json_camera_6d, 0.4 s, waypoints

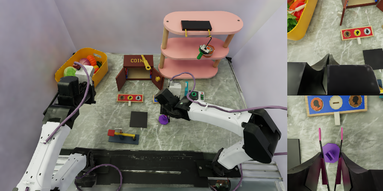R 125 68 849, 1 -15 99, 100 6 0, 36. L -227 -15 742, 15 -43 89, 98 14 -10, 0. Camera 846, 1 -55 -83
{"right": {"position": [0.125, 0.068, 0.849], "rotation": [0.063, -0.986, -0.155, 0.998, 0.064, -0.002], "gripper": 0.036}, "left": {"position": [-0.227, -0.015, 0.742], "rotation": [0.087, -0.889, -0.450, 0.985, 0.144, -0.096], "gripper": 0.000}}

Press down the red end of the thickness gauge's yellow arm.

{"right": {"position": [0.201, 0.058, 0.841], "rotation": [0.037, -0.991, -0.126, 0.999, 0.039, -0.012], "gripper": 0.035}, "left": {"position": [-0.227, -0.015, 0.742], "rotation": [0.086, -0.892, -0.443, 0.986, 0.140, -0.091], "gripper": 0.000}}
